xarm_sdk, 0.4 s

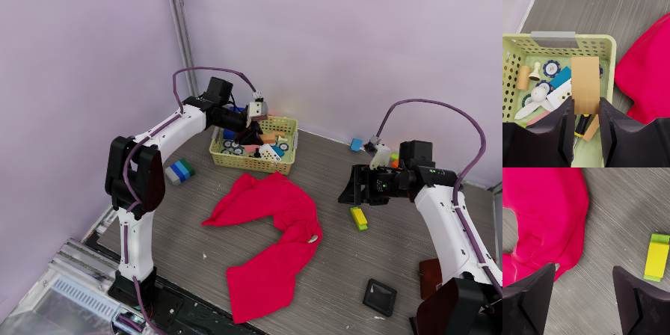R 431 -116 146, 25 61 -75, 58 -72 -39, 60. L 514 184 169, 39 -80 -46, -92 -36 -16, 24. Camera -12 -10 803, 53 23 -82, 40 -92 0
right.set_servo_cartesian([430.6, -115.8, 146.0, -152.6, -32.2, 23.2])
right.set_gripper_position(569)
left.set_servo_cartesian([514.1, 184.3, 169.3, -160.8, -60.6, -85.6])
left.set_gripper_position(225)

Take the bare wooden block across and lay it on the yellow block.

right.set_servo_cartesian([415.6, -67.4, 166.6, -136.2, -26.3, 18.2])
right.set_gripper_position(576)
left.set_servo_cartesian([464.3, 136.3, 166.0, -146.5, -59.6, -113.7])
left.set_gripper_position(120)
